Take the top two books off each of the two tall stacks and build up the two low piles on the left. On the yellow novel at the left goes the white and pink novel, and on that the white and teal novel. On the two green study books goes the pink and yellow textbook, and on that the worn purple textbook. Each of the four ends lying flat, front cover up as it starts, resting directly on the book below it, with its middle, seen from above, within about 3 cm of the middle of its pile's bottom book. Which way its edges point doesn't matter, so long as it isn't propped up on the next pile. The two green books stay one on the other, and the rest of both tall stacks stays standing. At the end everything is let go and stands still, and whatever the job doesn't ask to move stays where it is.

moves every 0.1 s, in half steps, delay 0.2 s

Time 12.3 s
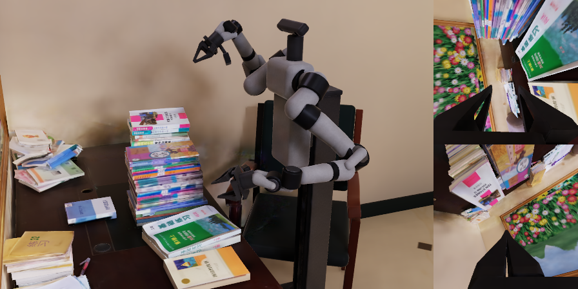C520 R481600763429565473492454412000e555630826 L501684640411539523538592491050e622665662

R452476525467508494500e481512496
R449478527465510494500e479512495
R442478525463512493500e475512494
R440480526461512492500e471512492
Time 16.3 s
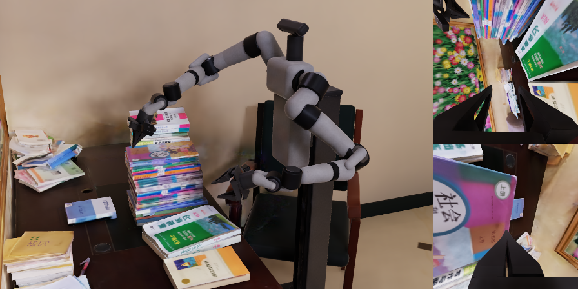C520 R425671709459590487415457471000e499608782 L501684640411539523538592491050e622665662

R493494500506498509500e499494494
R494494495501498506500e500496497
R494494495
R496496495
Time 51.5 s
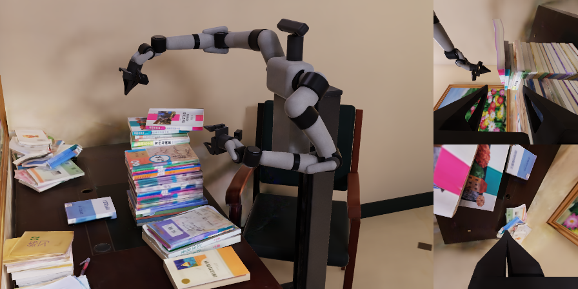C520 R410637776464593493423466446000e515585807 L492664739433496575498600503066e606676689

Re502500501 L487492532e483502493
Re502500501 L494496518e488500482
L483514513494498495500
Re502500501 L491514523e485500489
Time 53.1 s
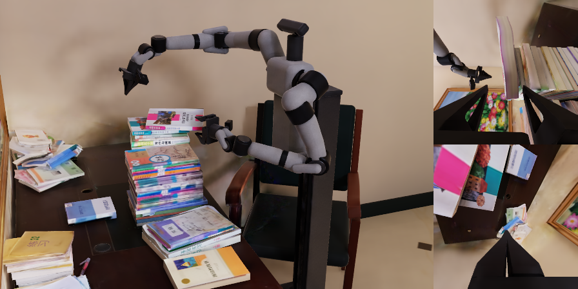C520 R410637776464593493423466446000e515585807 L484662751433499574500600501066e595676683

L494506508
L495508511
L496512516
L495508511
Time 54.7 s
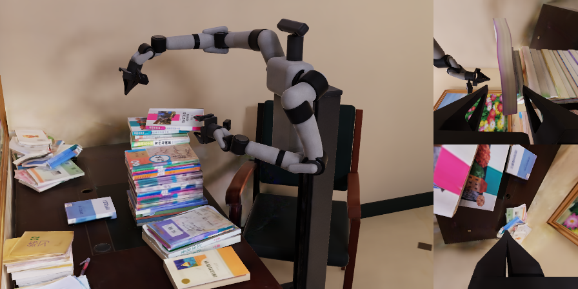C520 R410637776464593493423466446000e515585807 L482663754433500574500600500066e592676683

L500500500500500500460
L500500500500500500469
L502502501500500500479
L502502501500500500479
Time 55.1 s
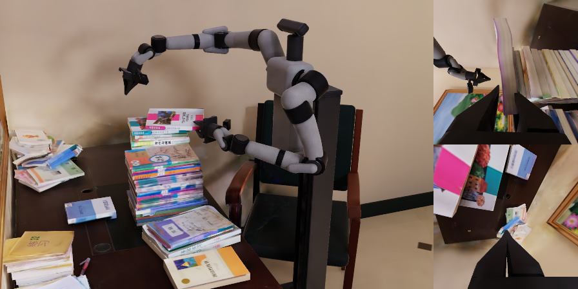C520 R410637776464593493423466446000e515585807 L482663754433500574500600500022e592676683

L500502500500500500479
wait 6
L502480501503500502490
L500456500505502506490
L498446486507502507490
L497436470510502510490
L495448445509502509490
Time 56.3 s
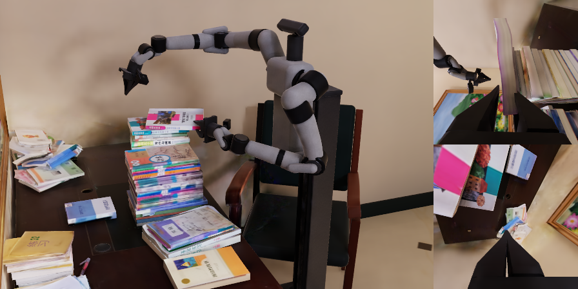C520 R410637776464593493423466446000e515585807 L482661754433499574500600501022e592676682

L492460425505500506490
L493472421503498507490
L499474457503500507490
L502470460504502508490
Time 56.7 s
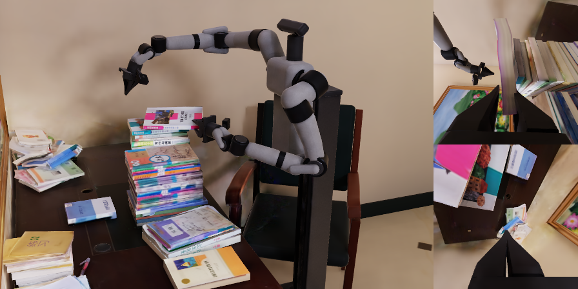C520 R410637776464593493423466446000e515585807 L480659741432498573500600502022e593676678

L501464444505502506490
L494468419503498507490
L496468448503500507490
R496522495497506500500 L503472455503502507490
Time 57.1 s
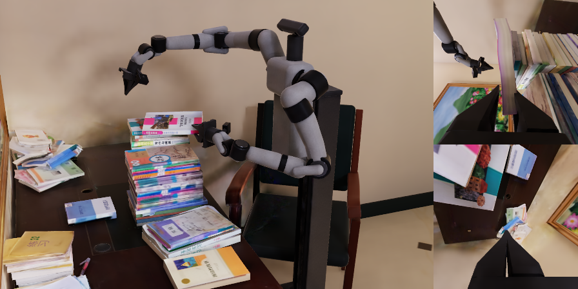C520 R410637776464593493423466446000e515586807 L480660729431499573501600502022e594675672

R491546489494512501500 L504472446505502506490
R488562479492512501500 L496476423503498507490
R495550477493506500500 L496472450503498507490
R492544480494508501500 L502476457503498507490
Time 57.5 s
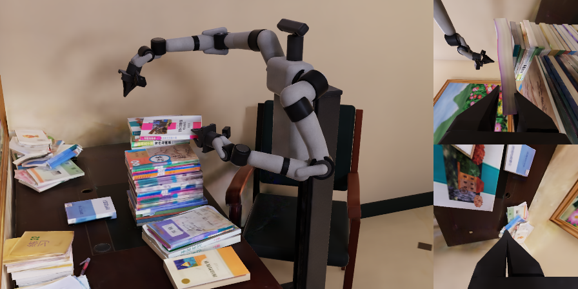C520 R409643776463593494419464453000e514588807 L479661718431500572501600501022e595673665

R487544481493512503500 L503480445504496505490
R486556475492512501500 L500484424501494506490
R494546481494508501500 L501484454
R495544486496508499500 L505484459502496504490
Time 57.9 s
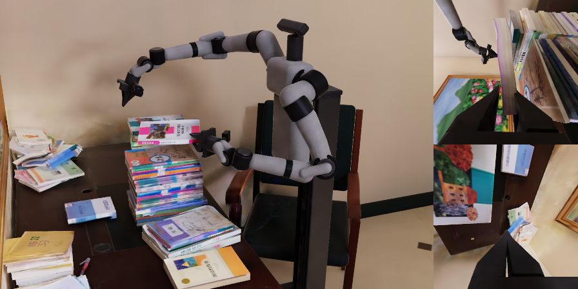C520 R407651772462592493416462461000e511592805 L479662706428501570502600500022e597671660

R489540487494510501500 L507478449506494505490
R488548486493510503500 L504480429504490505490
R492538487496506502500 L503482455504494505490
R498530496 L505484459502494504490
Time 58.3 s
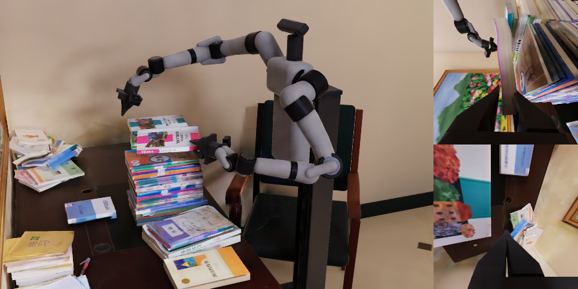C520 R406660770462592492414461467000e509596803 L480664694425504566504600498022e599669656

R500524500 L507486446504490505490
R500528500 L506490430502486504490e520498500
R503526500 L503484458504492505490
R507516500 L506488460502492504490
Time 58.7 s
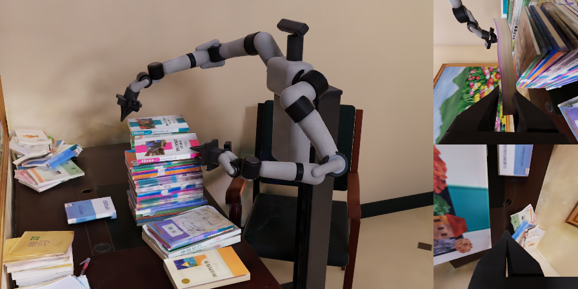C520 R405665769461592492414460469000e508599803 L480667682420506559506600497022e603668655

R508502503 L509488450502490504490
R510500503 L509494433502486501490
R509498501 L505488459502490504490
R516498504498502499500 L506488460502492504490
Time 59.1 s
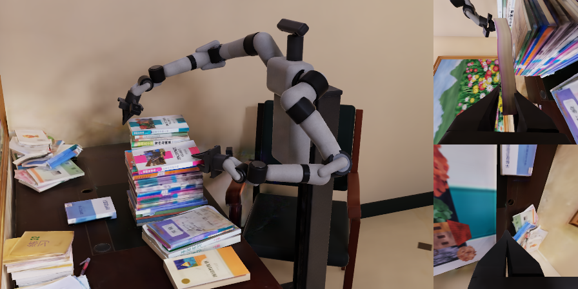C520 R407668770461592493414461468000e509599804 L482670671415510552509600496022e606667654

R527498507498502496500 L509492450502490504490
R533498512501500496500 L512498432500486503490e511500505
R523500509 L508492461502492504490e504504508
R524502508501500496500 L511490468504494505490
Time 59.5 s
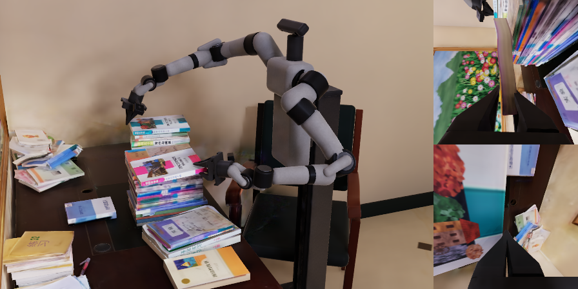C520 R412668771463593493413463469000e511597806 L484674659411513544512599495022e608667654

R530500509499500494500 L516494457505494504490
R538502512500500493500 L518504437503490502490
R526502509 L510496463502494504490
R526504509502500494500 L511492471504496505490
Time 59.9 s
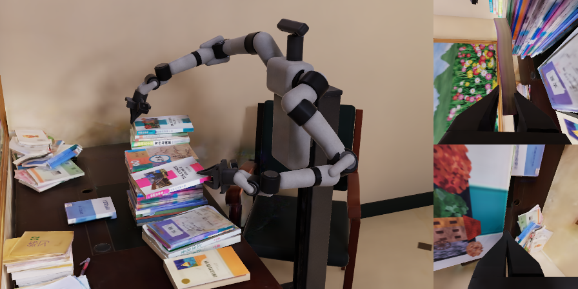C520 R416667773465594493412465468000e514594808 L487679649409516538516599497022e610666655

R535504510500500493500 L518494461504496505490
R543504512500500490500 L525508441503492502490
R530506509500502493500 L513498465
R529506508502502494500 L513494475504498505490
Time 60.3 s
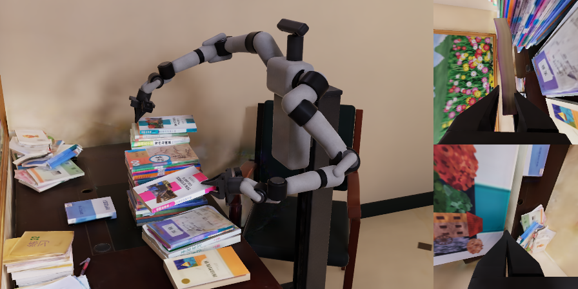C520 R421667775468595494411468468000e517592810 L492684639408519533519598498022e612665654

R537508510501500491500 L520496465504498505490
R543508512501500488500 L527510445503494502490
R532508511501500491500 L517500466
R524508505 L514496473502500504490
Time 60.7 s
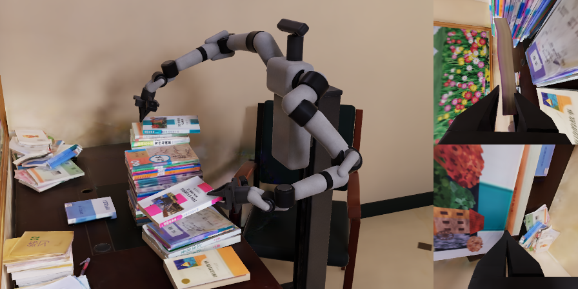C520 R426667777471595495410470469000e519590812 L497690631407521530522597501022e613664653

R520510502 L520500462502498504490
R520510502 L525510444502494501490
R517510500 L512496462
R507494497 L511492471504500505490
